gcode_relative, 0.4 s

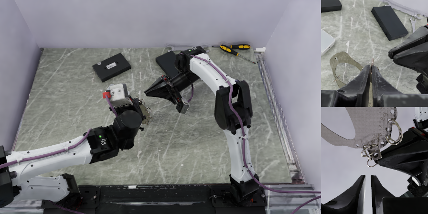R 310 23 227, -48 82 -31, -85 -34 41, 8. L 272 71 244, 99 -4 -15, 2 -93 37, 3. Camera -177 10 952, 51 -3 -86, -1 -100 3

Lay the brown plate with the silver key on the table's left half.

T1 G91 G1 X16.0 Y-20.6 Z2.9 A-0.9 B-6.0 C-2.5 S6.8
T2 G91 G1 X4.9 Y25.7 Z7.6 A6.7 B6.6 C-5.8 S0.0
